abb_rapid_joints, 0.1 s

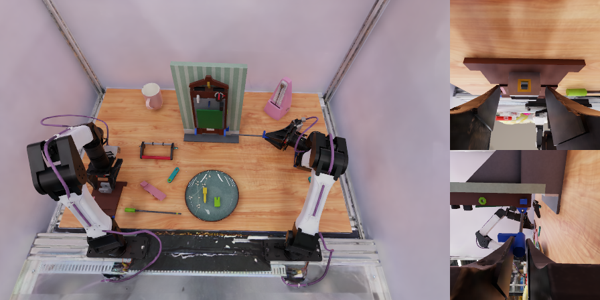R joints -15 138 60 84 -74 96, 439 -244 86, 51 86 1, 0 1 -100, 15. L joints 18 110 69 -62 -5 19, 221 406 33, -27 1 -96, -2 -100 0, 63. Camera -120 -49 917, 50 -1 -86, 1 -100 2
T_ROB_R: MoveAbsJ [-14.7,137.6,59.5,83.9,-74.1,95.6], vmax, fine, tool0;
T_ROB_R: g_MoveTo 14.7;
T_ROB_L: MoveAbsJ [18.3,110.4,68.8,-62.3,-5.2,18.8], vmax, fine, tool0;
T_ROB_L: g_MoveTo 63.3;

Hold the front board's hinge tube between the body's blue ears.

T_ROB_R: g_MoveTo 0.0;
T_ROB_L: MoveAbsJ [18.6,110.8,66.9,-60.7,-5.2,19.7], vmax, fine, tool0;
T_ROB_L: g_MoveTo 63.9;
